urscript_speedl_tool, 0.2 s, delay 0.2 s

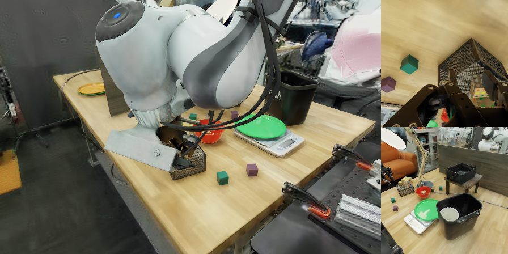R -38 328 447, 15 90 41, -90 -5 44, 39. Camera 434, -1 49 87, 100 2 0

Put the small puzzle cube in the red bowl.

speedl(in_tool([-0.020, 0.018, 0.001, 0.04, -0.08, -0.02]), a=5)
rq_move(141)
